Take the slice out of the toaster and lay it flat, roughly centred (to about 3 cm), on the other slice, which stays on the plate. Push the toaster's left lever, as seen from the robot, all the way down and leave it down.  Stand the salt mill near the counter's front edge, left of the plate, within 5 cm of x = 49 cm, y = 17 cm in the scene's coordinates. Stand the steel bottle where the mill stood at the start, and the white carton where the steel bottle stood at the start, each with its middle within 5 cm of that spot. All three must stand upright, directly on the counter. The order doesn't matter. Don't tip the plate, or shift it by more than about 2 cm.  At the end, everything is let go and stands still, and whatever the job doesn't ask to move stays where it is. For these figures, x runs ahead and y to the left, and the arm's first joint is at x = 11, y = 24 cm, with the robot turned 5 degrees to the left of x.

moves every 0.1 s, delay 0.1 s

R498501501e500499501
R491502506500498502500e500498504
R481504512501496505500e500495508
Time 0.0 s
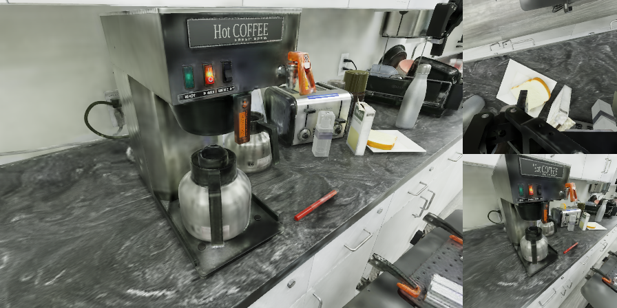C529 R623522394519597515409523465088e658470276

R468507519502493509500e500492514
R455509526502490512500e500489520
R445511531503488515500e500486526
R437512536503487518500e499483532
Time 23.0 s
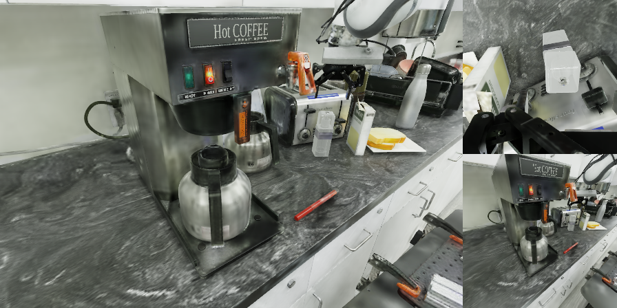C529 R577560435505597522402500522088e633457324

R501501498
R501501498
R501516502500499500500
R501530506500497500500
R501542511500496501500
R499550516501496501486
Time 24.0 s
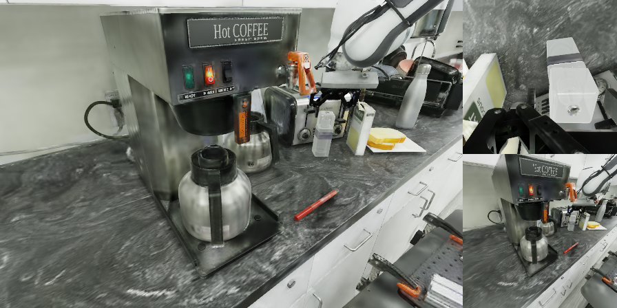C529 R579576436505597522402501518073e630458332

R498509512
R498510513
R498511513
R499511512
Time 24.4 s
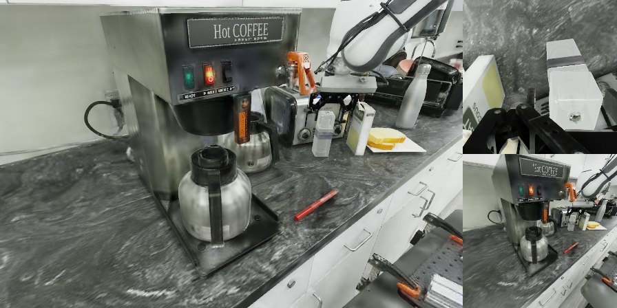C529 R579578437505598522401501517073e630459334

R499509512501501502460
R499506511502501502460
R498504511502500502460
R498504510501500501460
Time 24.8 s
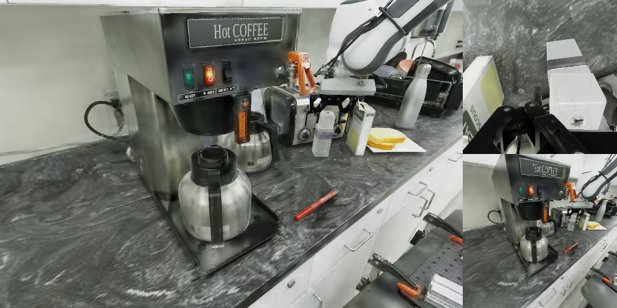C529 R579580438505597522402501517057e630459335

R499504509501500501460
R499504508501500501460
R500505507500500501460
R500505506500500501460
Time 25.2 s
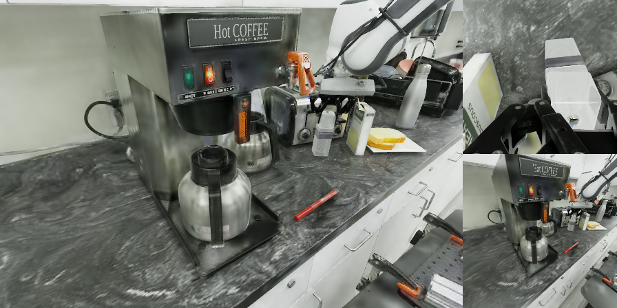C529 R578580438504597523402500517046e630459336

R500505505
R499505504
R500505502
R500505501
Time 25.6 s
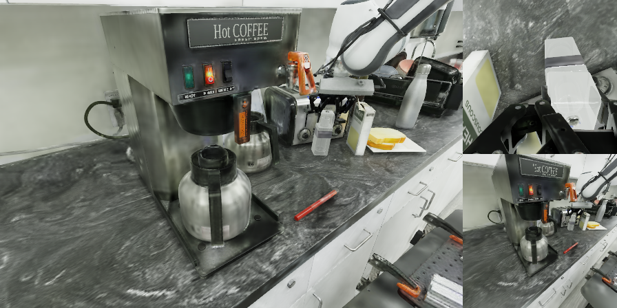C529 R578580440504597523402500518046e629459336

R500487500
R500470499
R500470498
R500471497
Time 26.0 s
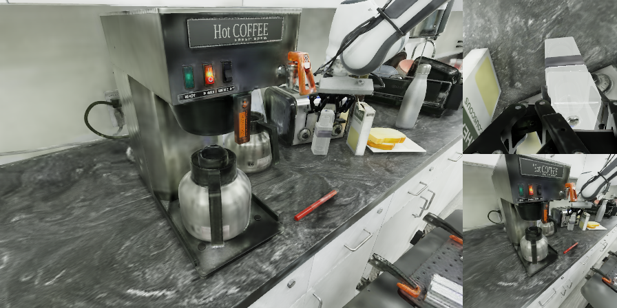C529 R578579441504597523402500518046e629459337

R500476494
R500480492
R500481491
R500481491
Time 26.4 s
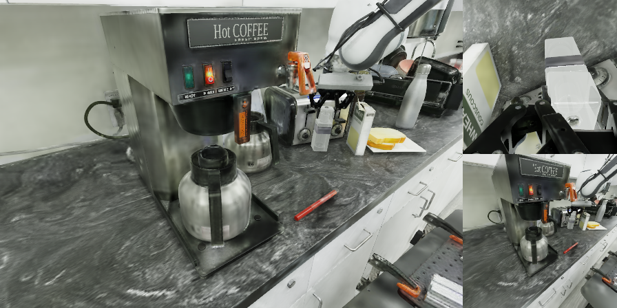C529 R578577442504597523402500519046e630459336

R500483492
R499487494
R498494495
R498500496
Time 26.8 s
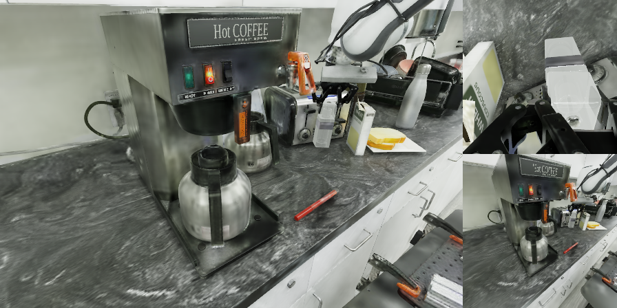C529 R579571441504597523402500518046e631458333

R498504497
R499505498
R500504499
R500503501
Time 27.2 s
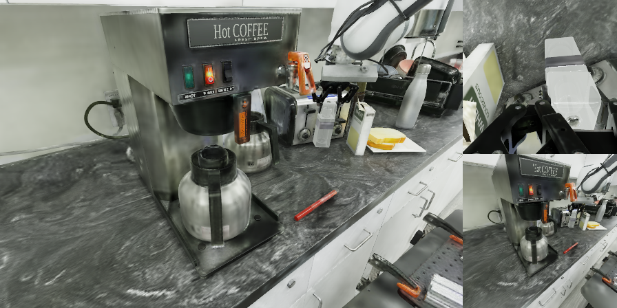C529 R578571440504597523401500517046e631458332

R499502502
R499501502
R499501502
R499501502
R499501502
R499501502
R499501502
hold
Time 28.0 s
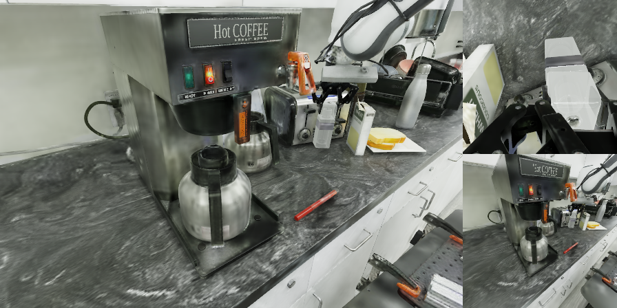C529 R578572440504597523401500517046e631458332

hold
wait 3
R508499488
R515500475
R522499463
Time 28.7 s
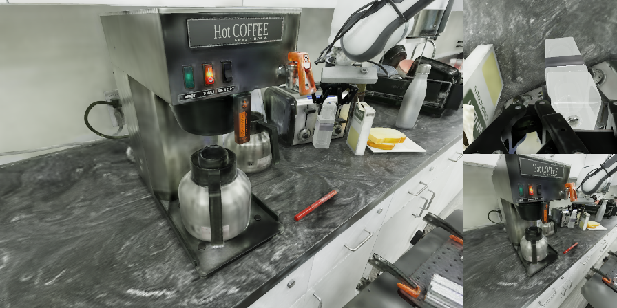C529 R578573439504597522401500517046e631458331

R529497456501499499490
R534494453502498499490
R537493454502497499490
R540493456502497499490
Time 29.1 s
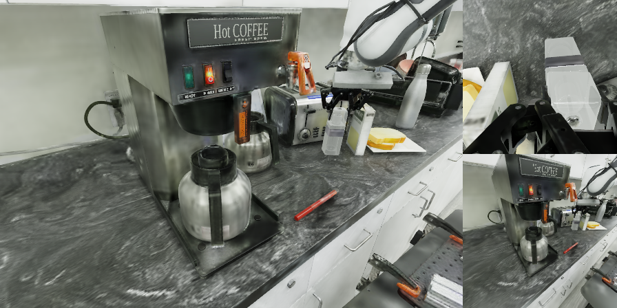C529 R585574430504598522402500518046e633457323

R543493459502497499490
R543494462502497499490
R545495466502497500490
R545495470502496500490
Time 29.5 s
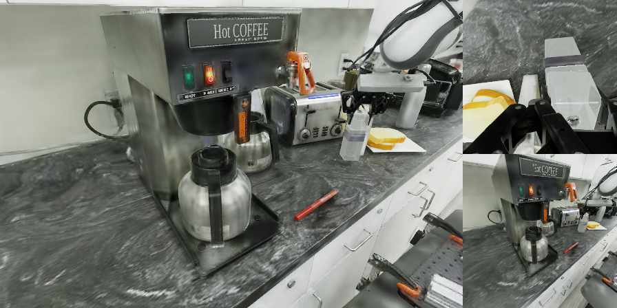C529 R597574420505597522402502518046e638457310

R542495474502496500490
R533495479502497500490
R526500484502497500490
R521505488502497500490
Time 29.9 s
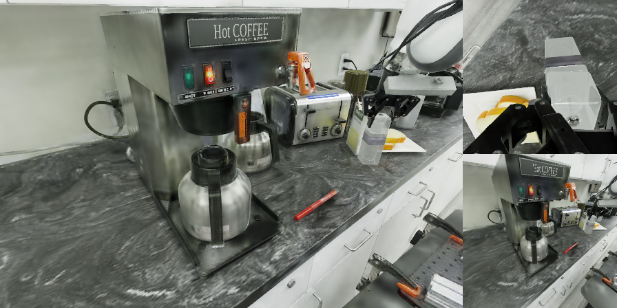C529 R608573413505597523401501516046e643459299

R519508491502497500490
R518508494
R517507496
R513503498
